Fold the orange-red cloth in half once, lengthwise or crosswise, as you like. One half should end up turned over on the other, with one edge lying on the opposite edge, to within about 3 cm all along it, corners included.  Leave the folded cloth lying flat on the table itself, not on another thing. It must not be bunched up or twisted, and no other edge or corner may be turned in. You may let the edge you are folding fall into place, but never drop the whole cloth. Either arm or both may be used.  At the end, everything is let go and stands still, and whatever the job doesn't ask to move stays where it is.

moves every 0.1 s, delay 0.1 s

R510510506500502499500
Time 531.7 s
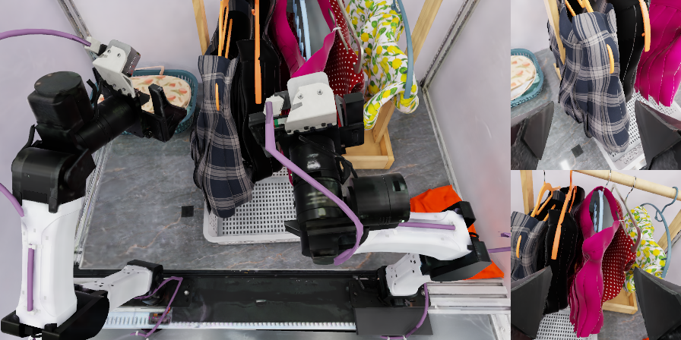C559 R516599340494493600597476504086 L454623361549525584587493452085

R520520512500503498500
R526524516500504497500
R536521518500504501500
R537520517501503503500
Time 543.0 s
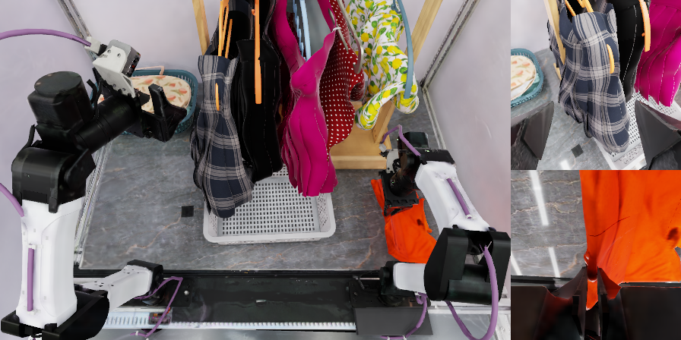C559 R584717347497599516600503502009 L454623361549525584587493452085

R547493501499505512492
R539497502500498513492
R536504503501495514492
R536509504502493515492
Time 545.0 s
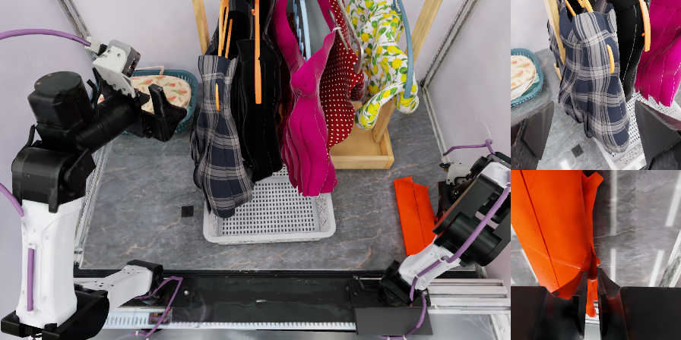C559 R621731344490598515599511494009 L454623361549525584587493452085

R515504505501500491492
R514501506501500493492
R513500507501500493492
R512500507501500494492
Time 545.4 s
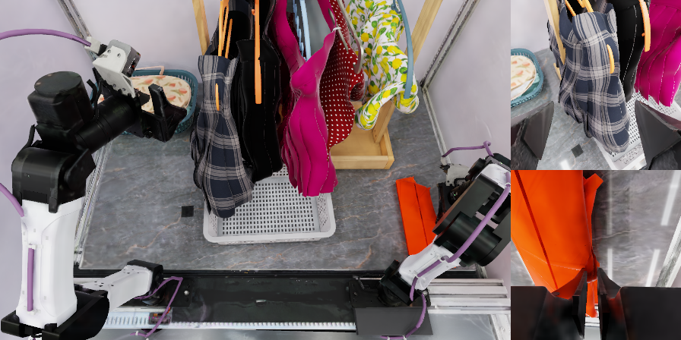C559 R622732344492599515599508494009 L454623361549525584587493452085

R512500507501500494492
R511500506502500495492
R509500506502500496492
R506500505
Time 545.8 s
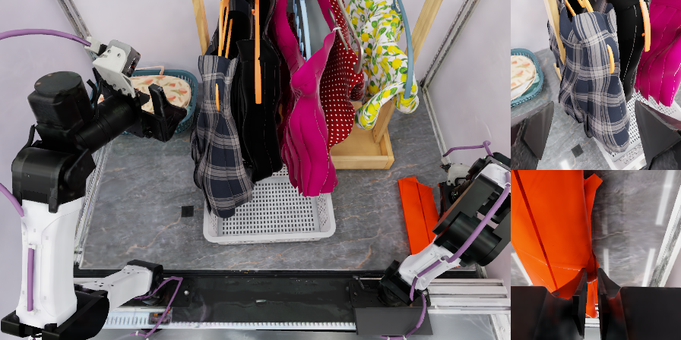C559 R624732344496599515600504494009 L454623361549525584587493452085

R503500503
hold
hold
hold
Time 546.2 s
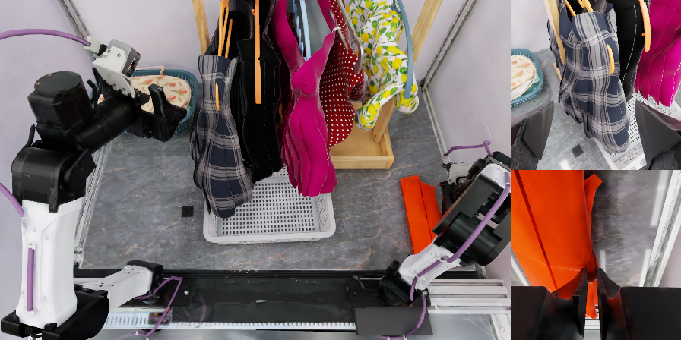C559 R625732345499599516600502494009 L454623361549525584587493452085

hold
R499500501500500501516
R499500501500500501516
R499500501500500501515
hold
R498499500
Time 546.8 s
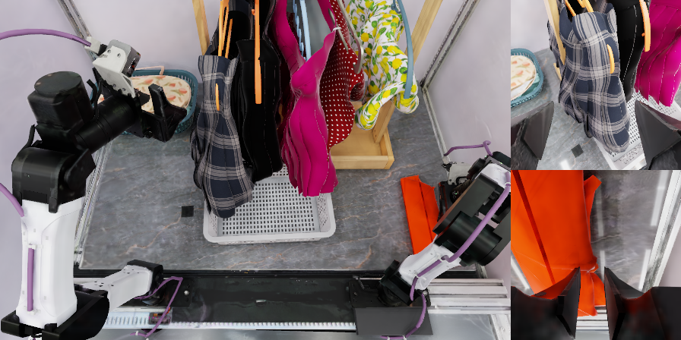C559 R625732345499599516600502494024 L454623361549525584587493452085

R498498500
R499499500
R497481500504500500515
R495464500508500500515
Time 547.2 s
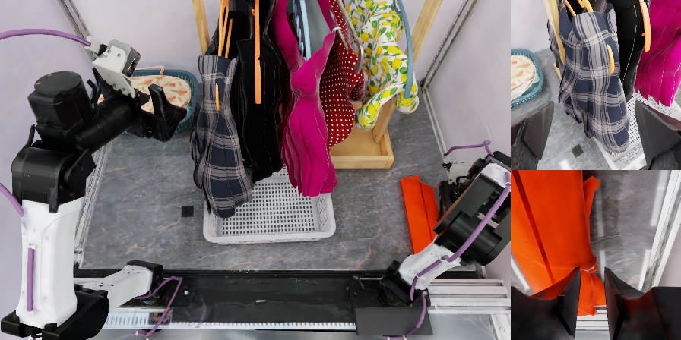C559 R626732346499599517600502494028 L454623361549525584587493452085

R489443500515500499537
R485427501522500497527
R476421500526500497540
R470422499526500500523
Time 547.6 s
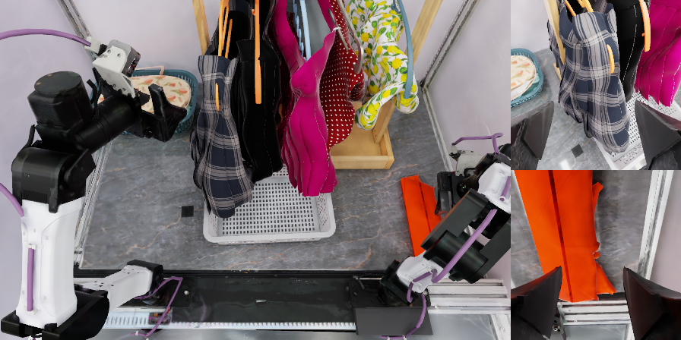C559 R624717348503595531600499495066 L454623361549525584587493452085

R474450498517500503516
R481475497509500505500
R488497496502501506500
R492505495499502506500
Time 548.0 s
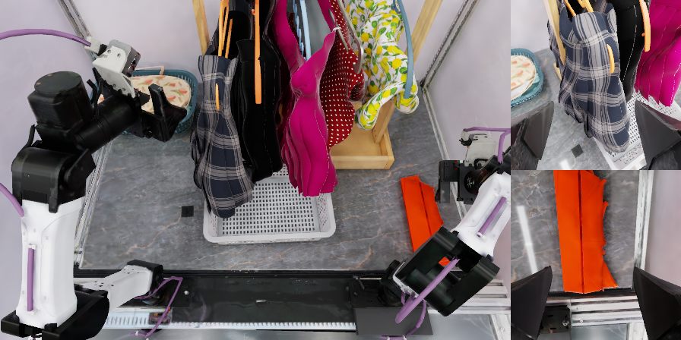C559 R618699348505587549600497497085 L454623361549525584587493452085

R495504496500502505500
R497504497500502504500
R497503497500502503500
R498503498
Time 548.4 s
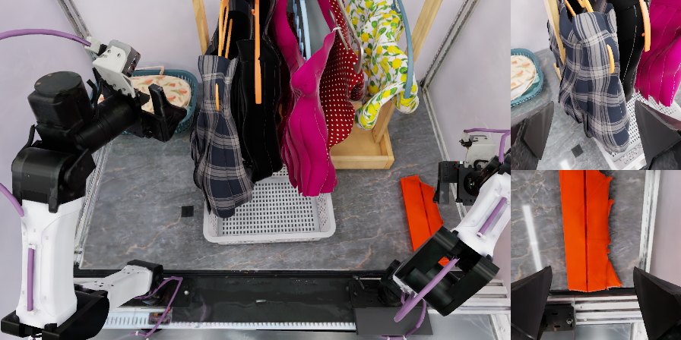C559 R618700348503587549600499496085 L454623361549525584587493452085

R498503499
R498503499
R499503498
R499503499
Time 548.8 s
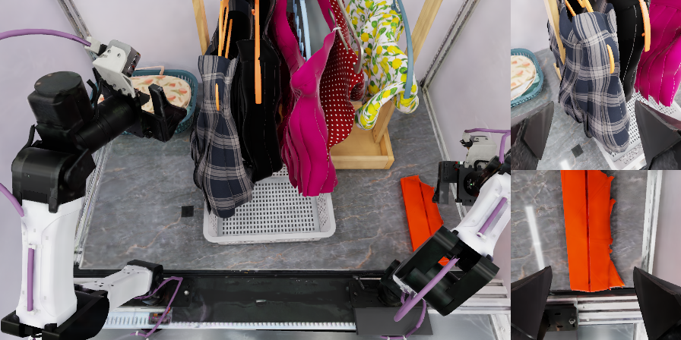C559 R617700348502587549600500495085 L454623361549525584587492452085

hold
hold
hold
hold
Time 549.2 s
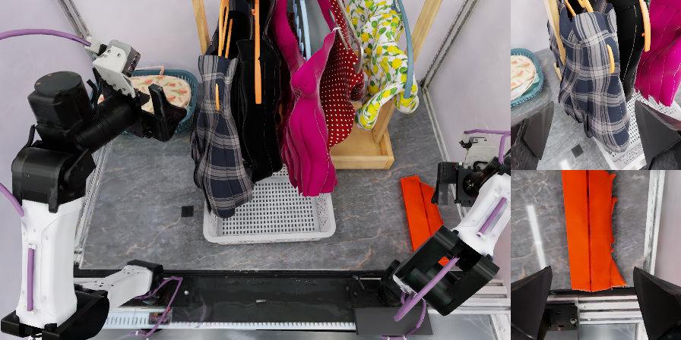C559 R617701347502587549600501495085 L454623361549525584587492452085

hold
hold
hold
hold
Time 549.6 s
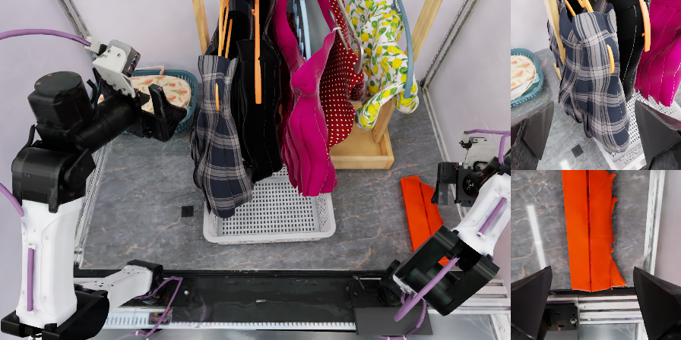C559 R617701347502587549600501495085 L454623361549525584587492452085

hold
hold
hold
hold
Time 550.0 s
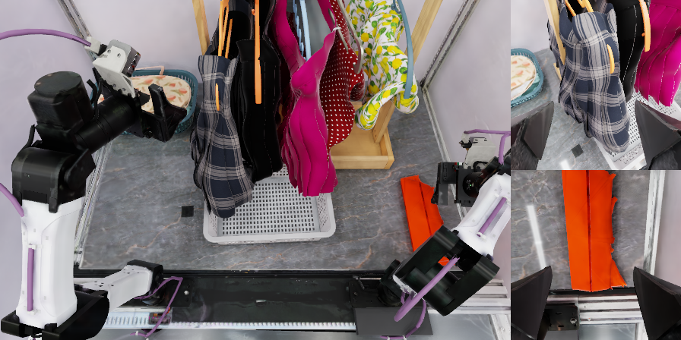C559 R617701347502587549600501495085 L454623361549525584587492452085

hold
hold
hold
hold
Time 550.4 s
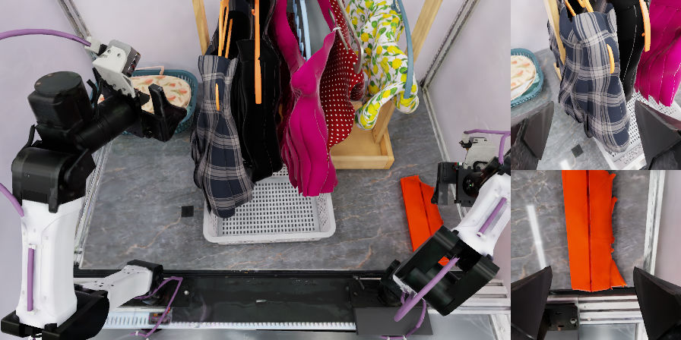C559 R617701347502587549600501495085 L454623361549525584587492452085

done
